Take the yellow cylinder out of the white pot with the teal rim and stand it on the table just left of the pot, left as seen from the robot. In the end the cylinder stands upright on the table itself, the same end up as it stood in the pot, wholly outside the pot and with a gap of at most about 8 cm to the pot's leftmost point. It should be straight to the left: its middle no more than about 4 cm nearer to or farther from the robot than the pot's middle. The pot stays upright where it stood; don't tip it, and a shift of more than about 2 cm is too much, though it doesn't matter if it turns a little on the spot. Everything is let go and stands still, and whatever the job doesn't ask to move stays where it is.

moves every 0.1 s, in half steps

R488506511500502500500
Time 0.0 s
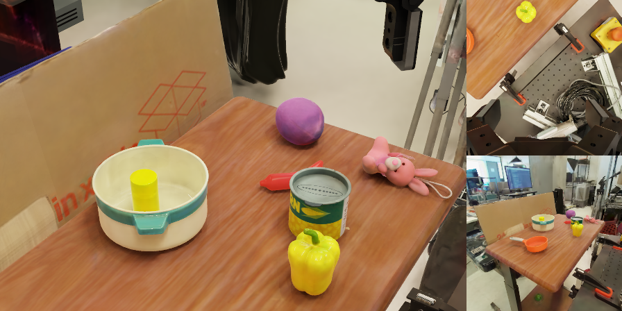C534 R535547343502600498598498521085

R476510524500504500500
R451522548500508500500
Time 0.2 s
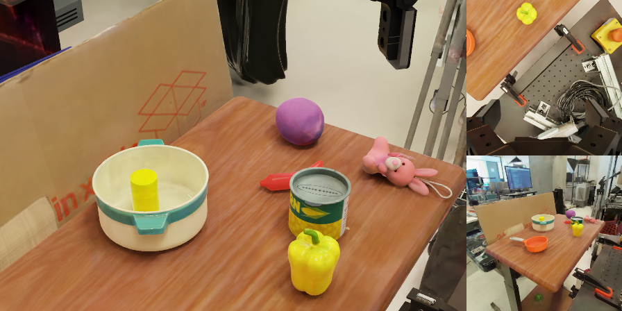C534 R534547344502600498598498520085

R429534568500512500500
R402550594500516500494
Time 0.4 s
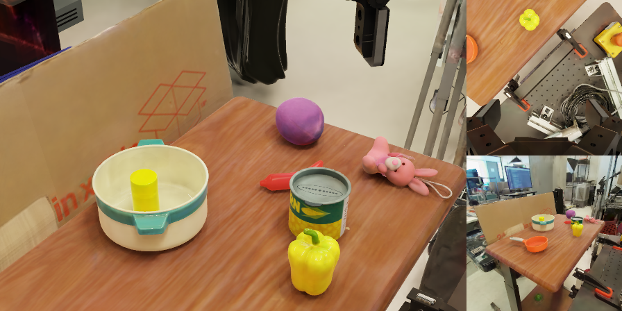C534 R531549348502600498598498518085

R381566614501518502494
R367578625501520502489
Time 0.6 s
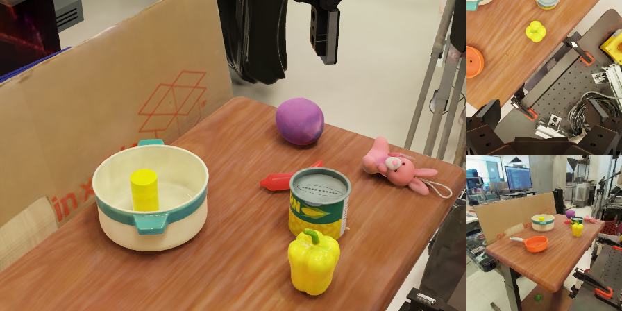C534 R524552354502600499599499515084

R357588633501522502489
R356598635501522502486
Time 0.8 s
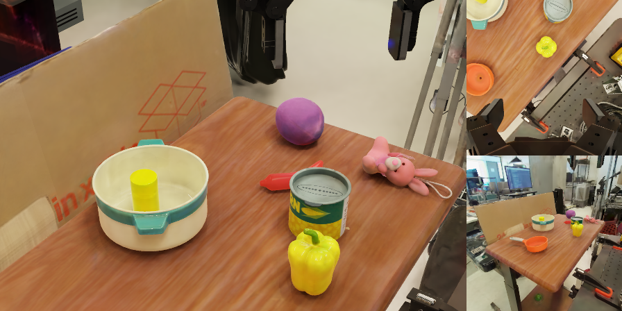C534 R516557362501600499599499510078

R354604636500522500489
R358612634500522500487
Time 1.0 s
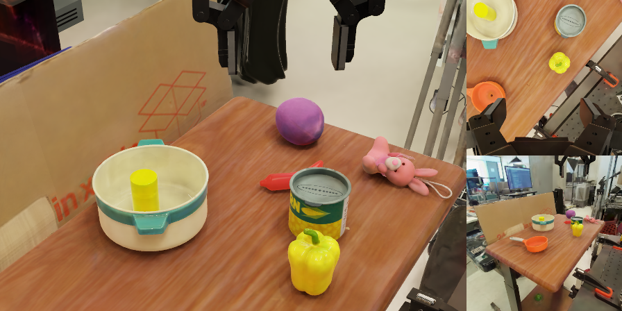C534 R507562371501600499600499506073

R359616632500522500489
R361624628501522502486
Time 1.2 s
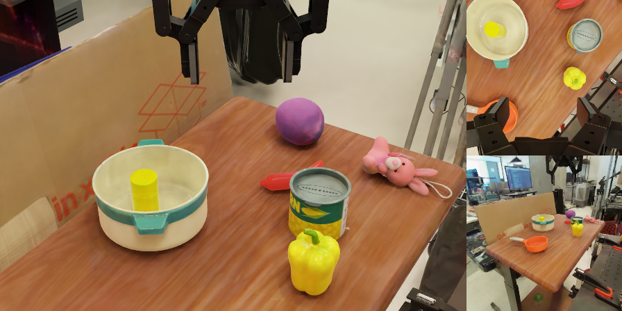C534 R499569379501600499600499501067

R365630626501524502489
R376630616501522502486
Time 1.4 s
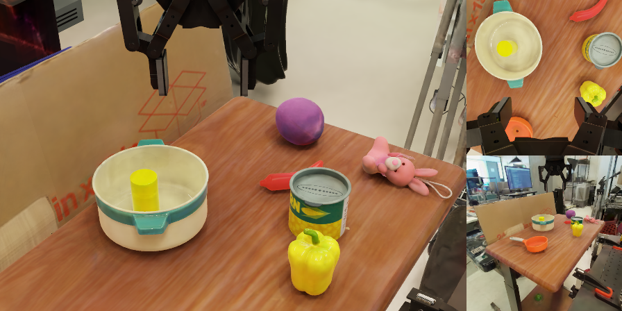C534 R491576387500600500600500496062

R384628607500520500489
R404618588500518500492
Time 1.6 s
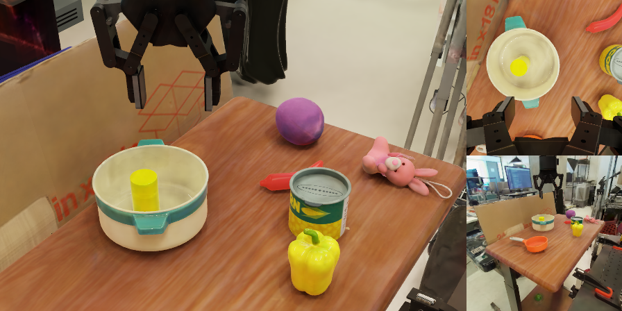C534 R484583393500600500600500492056

R421606573500514500495
R442586553500510500500
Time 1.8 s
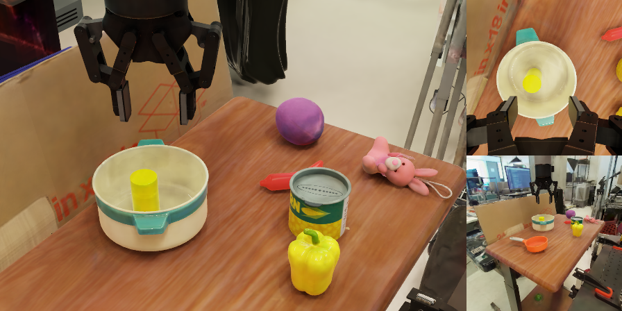C534 R478590398500600500599500488052

R459568537500506500500
R473548523
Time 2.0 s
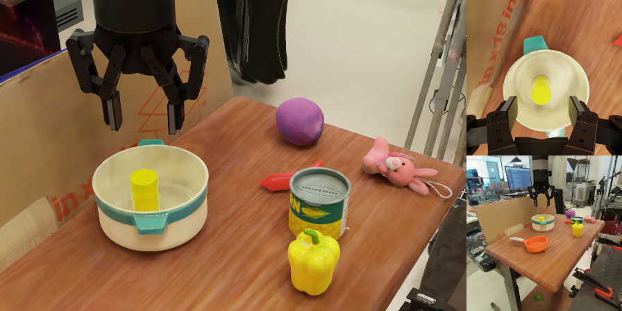C534 R476594401500600500599500487052

R486530512
R491520505
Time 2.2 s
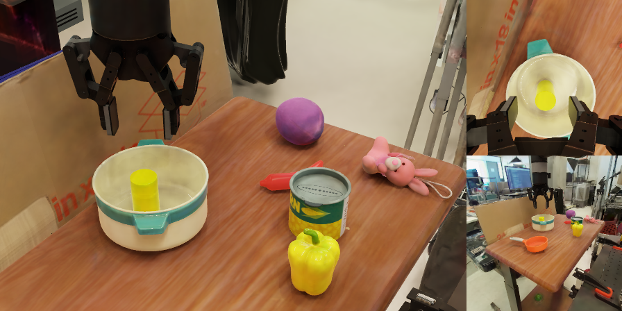C534 R475596402500600500599500487052

R496512500
R497508499
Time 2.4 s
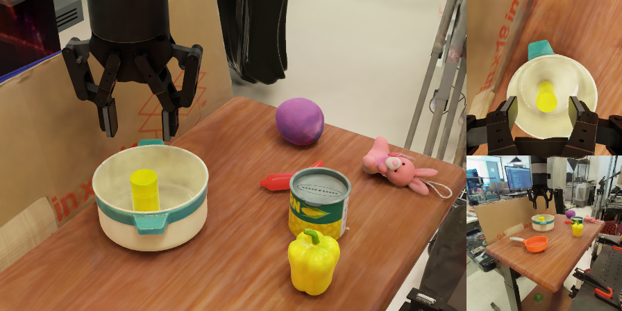C534 R474596402500600500599500486052

R499506498
R499504498
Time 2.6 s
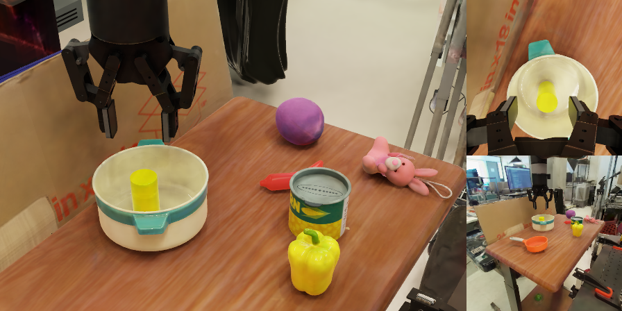C534 R474597402500600500599500486052

hold
hold
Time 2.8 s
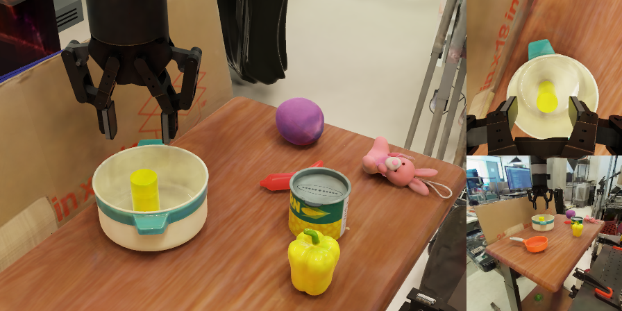C534 R474597402500600500599500486052

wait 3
R503508492
R501518484
R501538477
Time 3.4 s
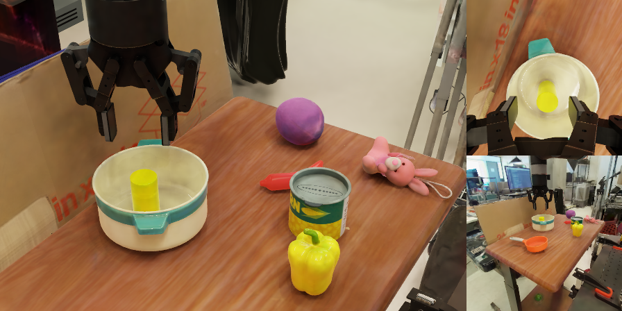C534 R474597402500600500599500486052

R503556471
R503568476
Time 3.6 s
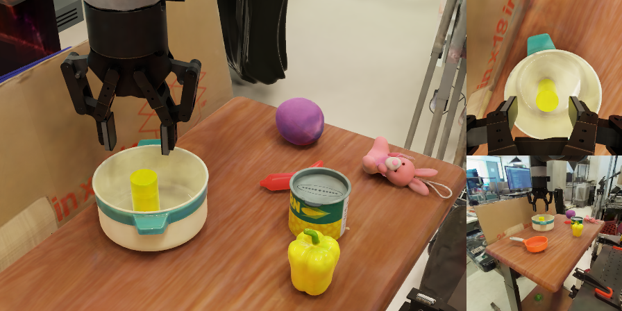C534 R474600400500600500599500486052

R503576480
R502574487
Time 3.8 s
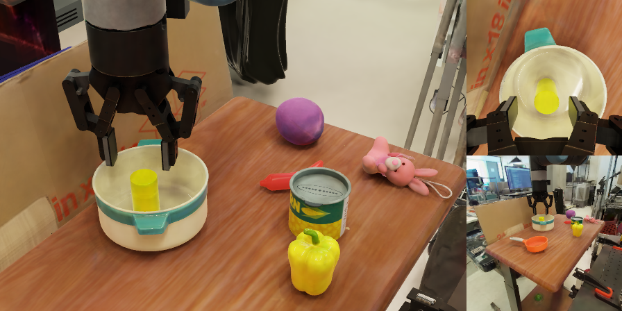C534 R474603399500600500599500486052

R503568492
R503556494
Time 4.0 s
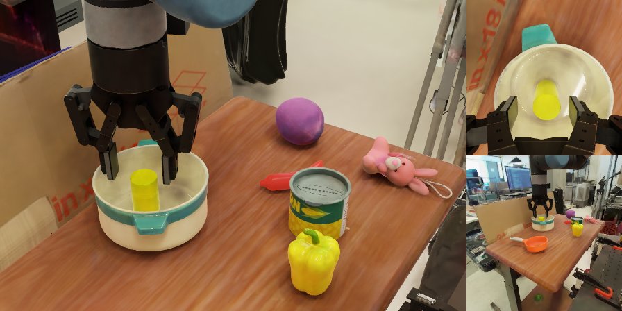C534 R474609398500600500599500486052

R504546495
R504534495
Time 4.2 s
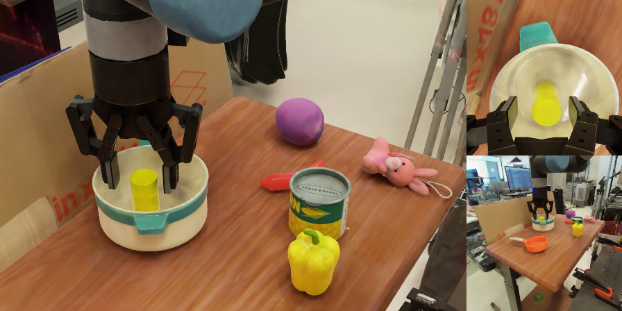C534 R474611398500600500599500486052

R503524496
R503518496
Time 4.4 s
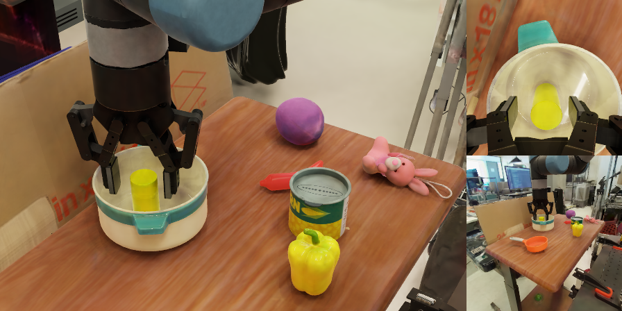C534 R474613398500600500599500486052

R503512496
R503508496499500498460
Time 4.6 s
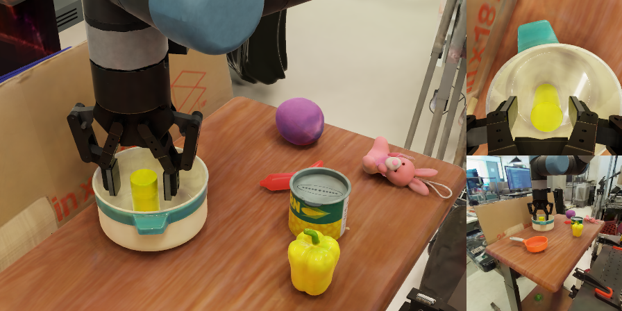C534 R474613398500600500599500486052

R503506496499500498460
R503504496499500498460
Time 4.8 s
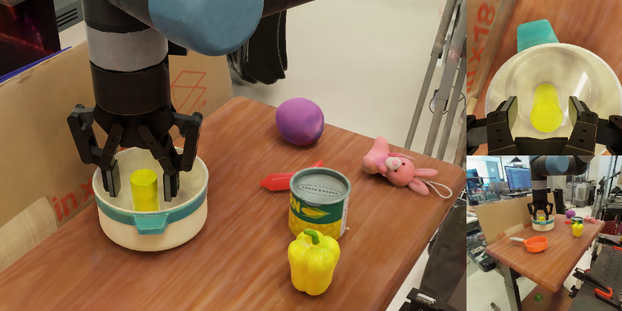C534 R474613398500600500599500486048

R503504496
R504502498500500500460
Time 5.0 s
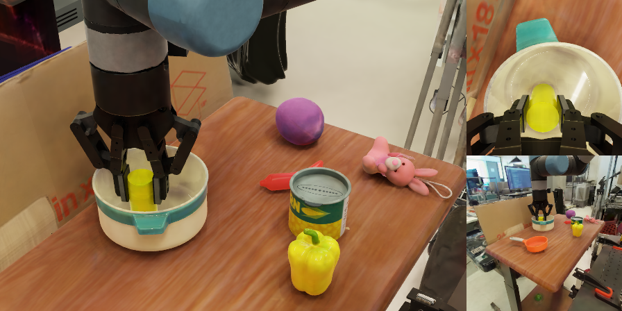C534 R474614398500600500599500486029

R502502499500500500471
R502500499500500500473
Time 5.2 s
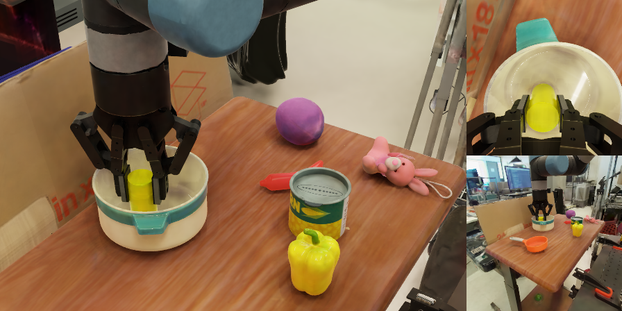C534 R474614398500600500599500486027

R502500499500500500473
R502490499500500500473
R500480500
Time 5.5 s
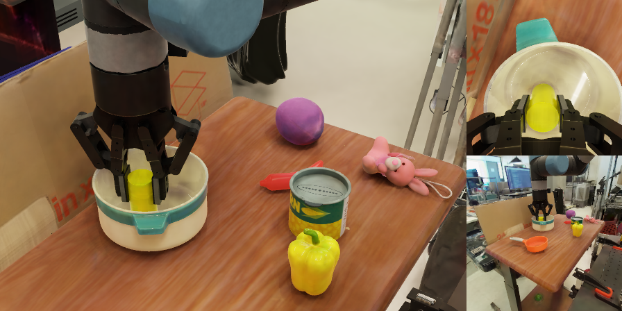C534 R474614398500600500599500486027

R500456500
R498436501
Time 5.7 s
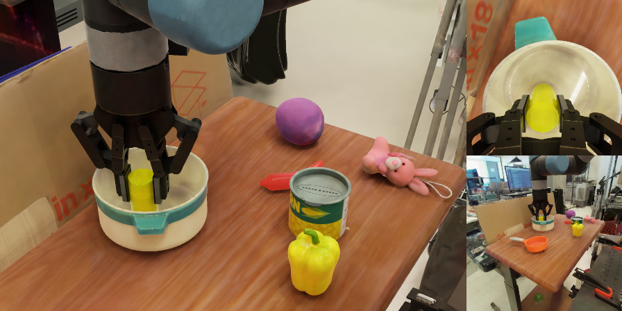C534 R474613398501600499599499486027

R495406498
R491384496
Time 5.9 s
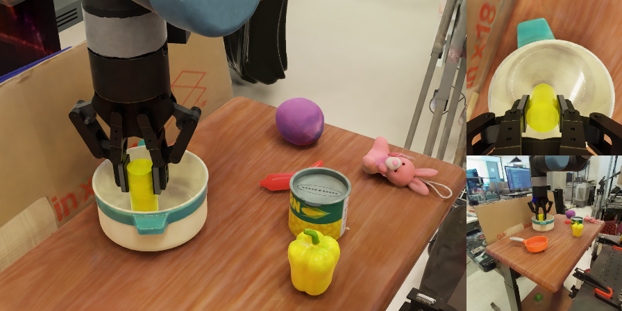C534 R474608397501600499599499486027

R477384473
R464390451
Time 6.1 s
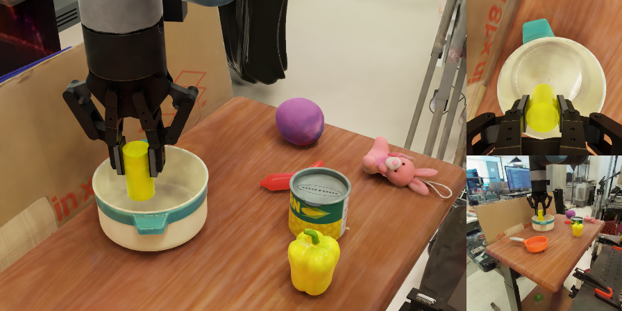C534 R474602396501600499599499486027

R449416427
R436438411
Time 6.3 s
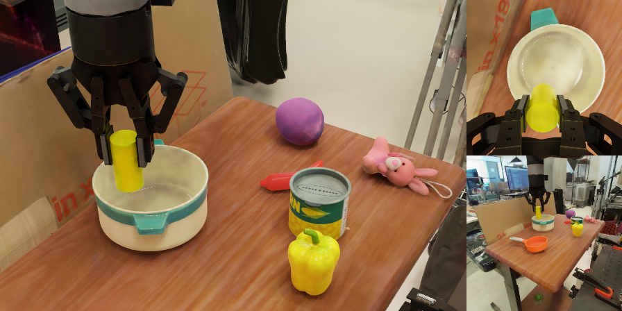C534 R471597392501600499599499486027

R431466401
R426486396
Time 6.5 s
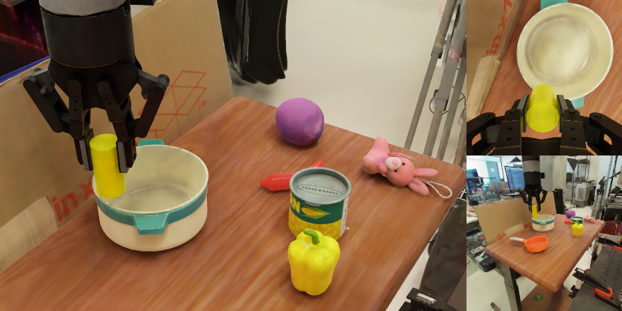C534 R467595386501600499599499486027

R434522408
R443552421
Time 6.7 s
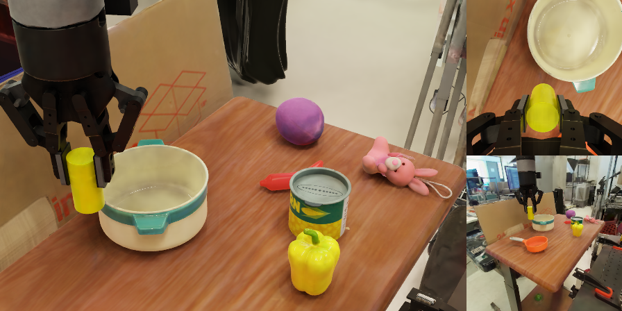C534 R463596380501600500599499487027

R463576445
R475590465
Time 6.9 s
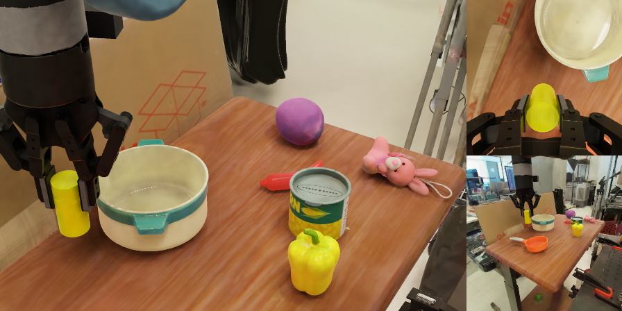C534 R460600376500600500599500487027

R488586481
R494580492
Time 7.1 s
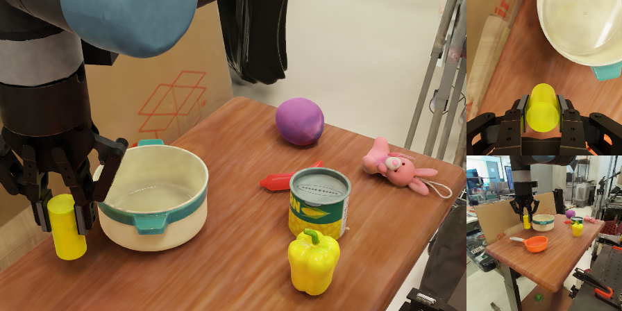C534 R459606375500600500599500487027

R498564496
R499552498
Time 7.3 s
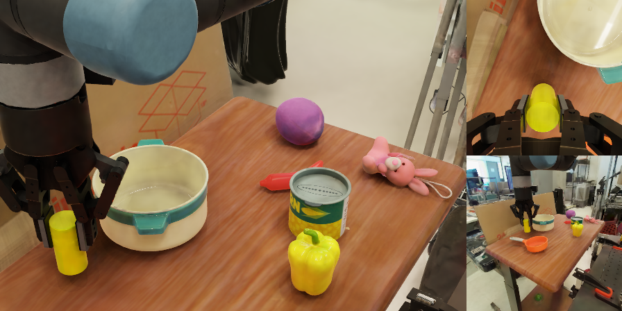C534 R459609375500600500599500486027

R500538500
R500528500
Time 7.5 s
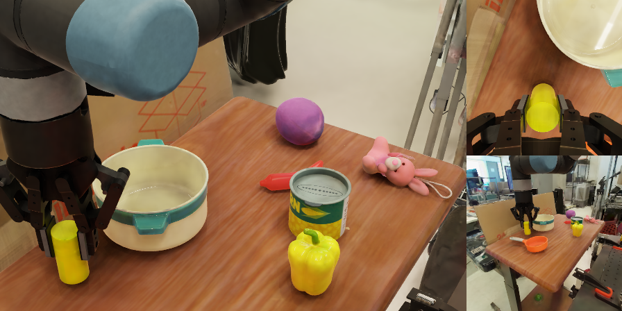C534 R459613375500600500599500486027

R500520500
R498514501
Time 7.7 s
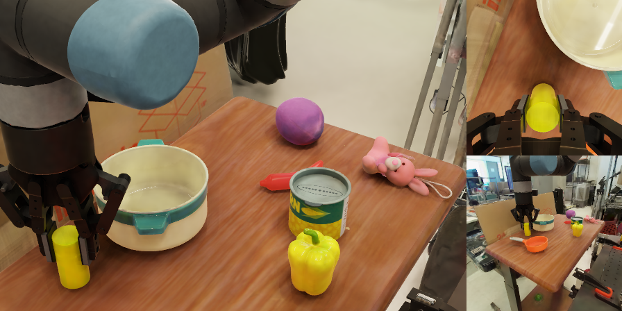C534 R459614375500600500599500486027

R498508501
R498504501
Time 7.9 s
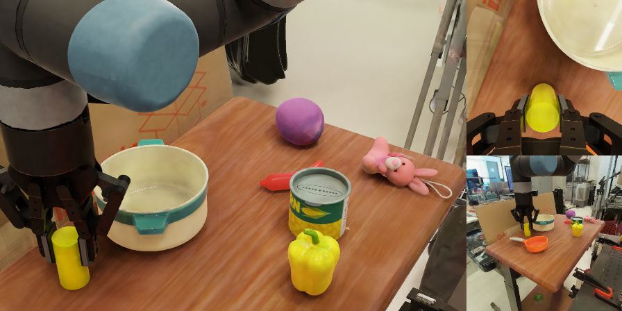C534 R459614375500600500599500487027

R500504500
R500504500
R500504500
R500504500
R500504500
R500504500
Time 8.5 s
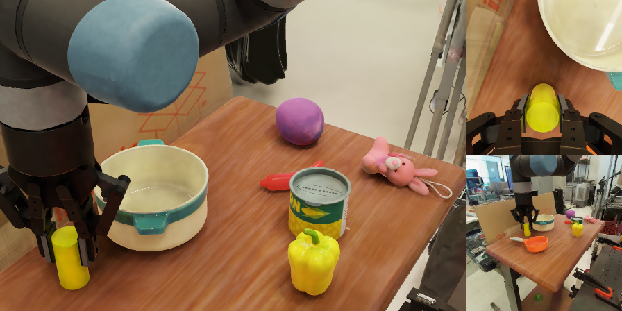C534 R459614375500600500599500487027

R500504500499500498531
R500504500499500498531
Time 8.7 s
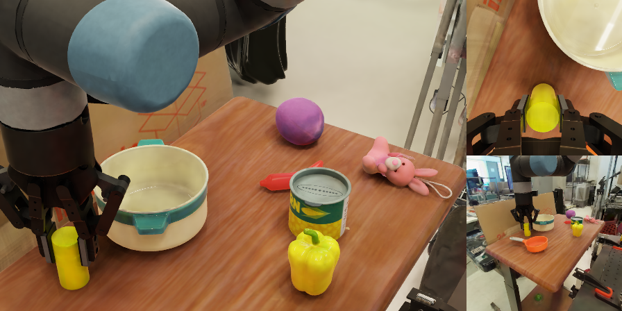C534 R459614375500600500599500487027

R502504499499500498531
R502504499500500500531
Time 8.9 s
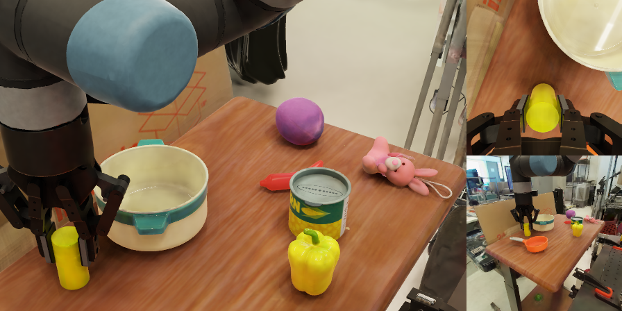C534 R459614375500600500599500487029

R502494499500500500530
R500480500500500500515
